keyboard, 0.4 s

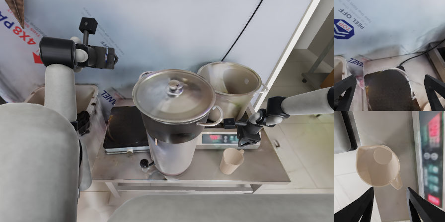R 324 609 413, -15 99 1, 17 2 98, 42. L -226 294 559, 17 50 85, 98 0 -20, 87. Base. Camera 821, 0 71 70, 100 0 0

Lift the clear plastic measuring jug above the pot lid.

R> a9 f26 w9 q1 l1 L> a1 r2 B 0 0 -0.1
